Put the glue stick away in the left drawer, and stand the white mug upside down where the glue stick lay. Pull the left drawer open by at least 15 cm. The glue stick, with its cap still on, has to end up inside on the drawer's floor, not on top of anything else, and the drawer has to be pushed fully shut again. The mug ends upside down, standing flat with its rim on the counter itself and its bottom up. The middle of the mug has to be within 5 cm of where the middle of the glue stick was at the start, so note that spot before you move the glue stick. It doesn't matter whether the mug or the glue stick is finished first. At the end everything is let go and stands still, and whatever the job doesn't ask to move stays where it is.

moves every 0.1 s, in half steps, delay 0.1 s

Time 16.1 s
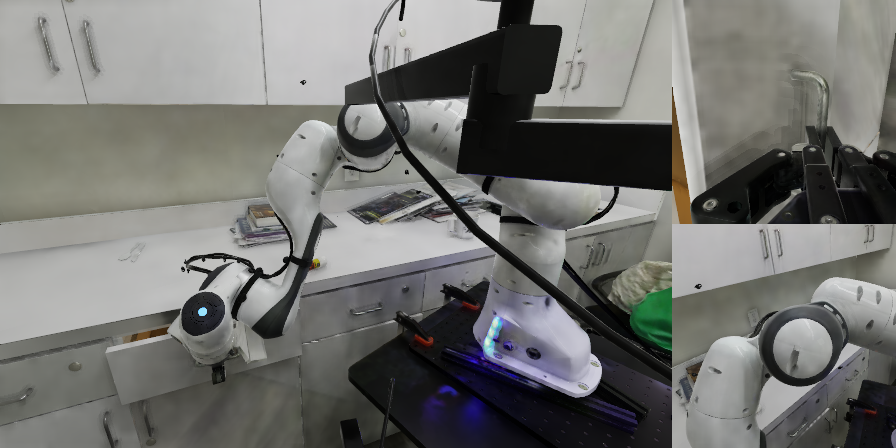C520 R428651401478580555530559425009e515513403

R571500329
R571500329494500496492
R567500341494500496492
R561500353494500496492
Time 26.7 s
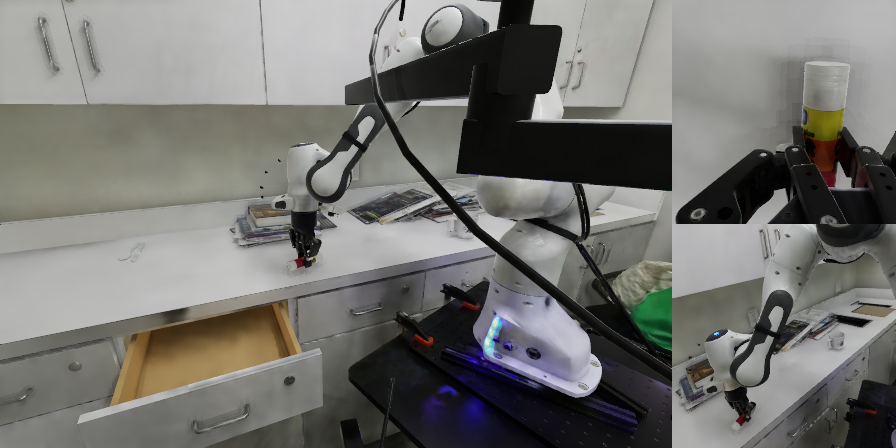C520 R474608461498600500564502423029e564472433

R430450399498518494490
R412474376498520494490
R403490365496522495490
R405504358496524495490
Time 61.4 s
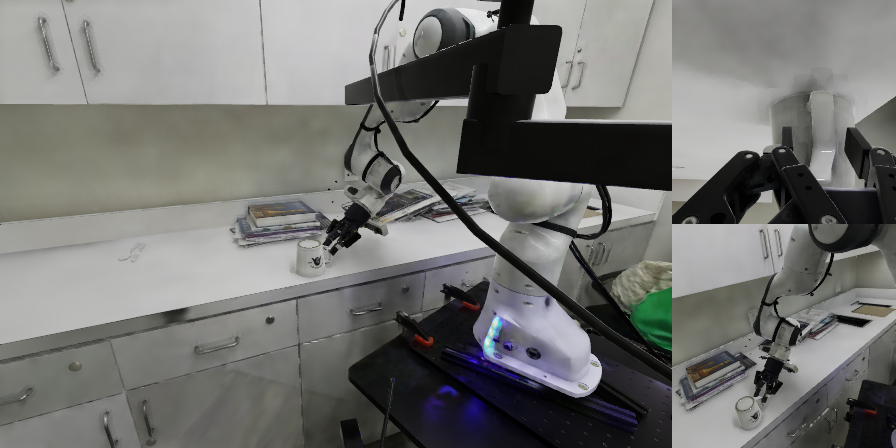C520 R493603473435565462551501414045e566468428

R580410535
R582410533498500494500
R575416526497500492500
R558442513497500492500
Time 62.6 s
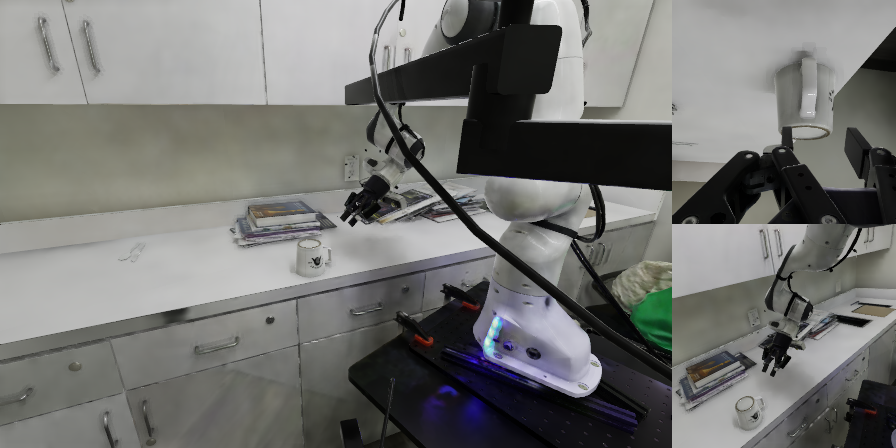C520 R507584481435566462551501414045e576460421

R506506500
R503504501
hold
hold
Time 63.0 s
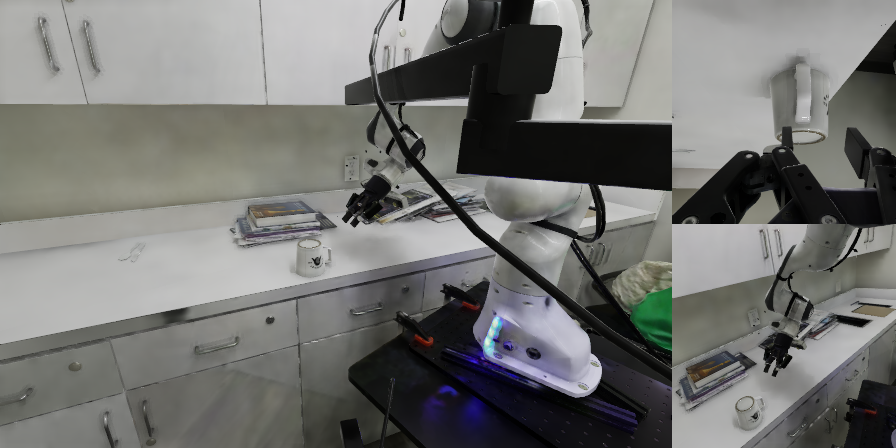C520 R509585481436567462551499414045e576460421

R496502501
hold
hold
R499502504
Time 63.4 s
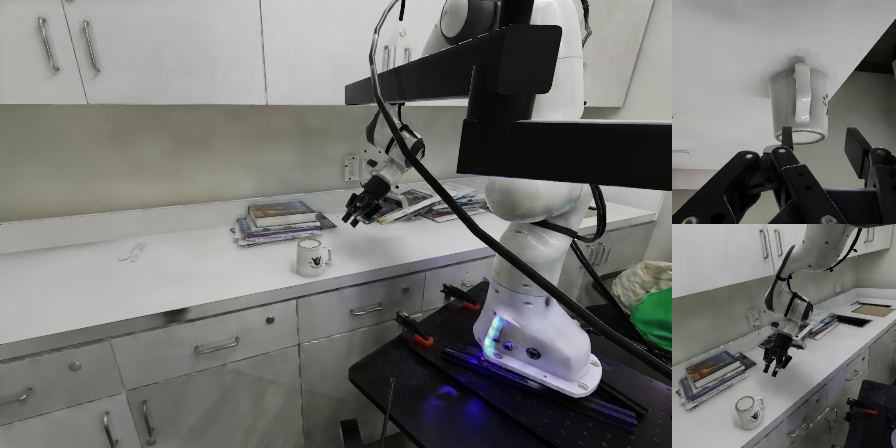C520 R508585481436567461551499414045e576460421

R499502504
R499502504
hold
hold
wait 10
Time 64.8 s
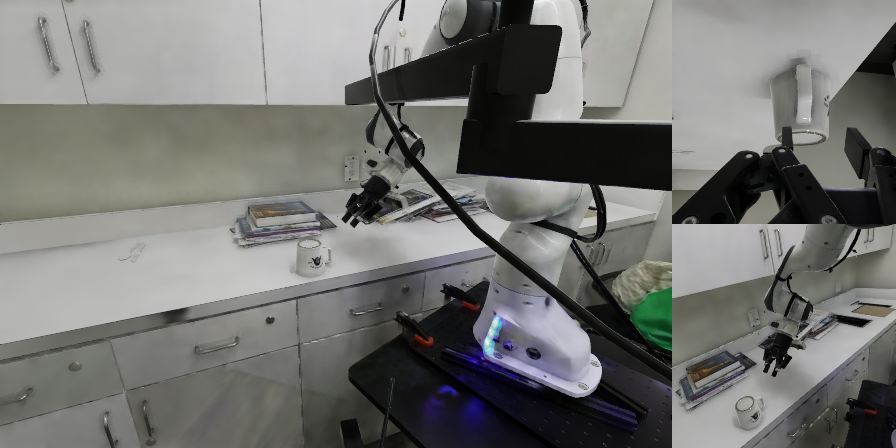C520 R508585481436567462551499414045e575460421

done
